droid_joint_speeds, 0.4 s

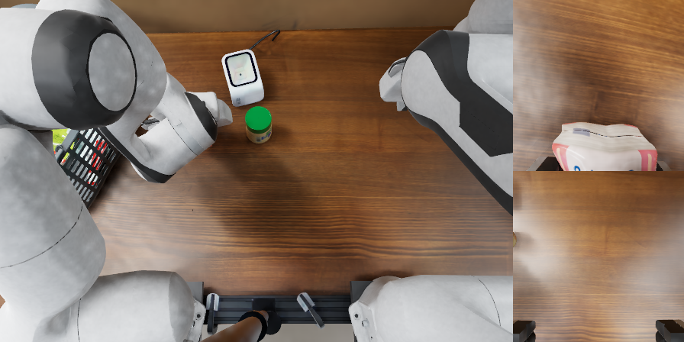R joints -1 -37 -1 -158 1 120 44, 335 -257 339, 0 2 -100, -2 -100 -2, 78. L joints 8 31 -20 -145 -43 184 71, 436 194 33, 13 -15 -98, 15 -98 16, 47. Camera 26 26 902, 32 2 -95, 0 -100 -2

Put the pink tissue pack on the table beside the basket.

[0.00, 0.00, 0.00, 0.00, 0.00, 0.00, 0.00, 0.00, 0.02, 0.01, -0.02, 0.00, -0.01, 0.02, 0.01, 0.15]
